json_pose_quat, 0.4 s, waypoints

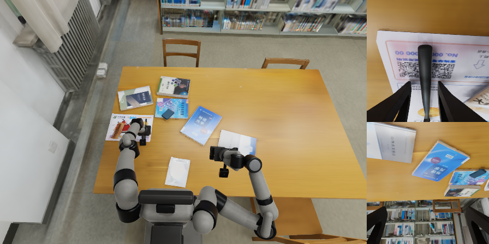R 283 -255 346, 57 0 -82, 3 100 2, 89. L 549 221 16, 23 2 -97, -6 100 1, 31. Camera -117 -45 1287, 52 -1 -85, 2 -100 2
{"right": {"position": [0.283, -0.255, 0.346], "rotation": [0.301, 0.017, 0.953, 0.006], "gripper": 0.089}, "left": {"position": [0.549, 0.221, 0.016], "rotation": [0.118, -0.027, 0.993, 0.008], "gripper": 0.031}}

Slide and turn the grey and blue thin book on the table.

{"right": {"position": [0.308, -0.229, 0.377], "rotation": [0.239, 0.100, 0.941, 0.220]}, "left": {"position": [0.549, 0.219, 0.016], "rotation": [0.118, -0.027, 0.993, 0.005], "gripper": 0.033}}
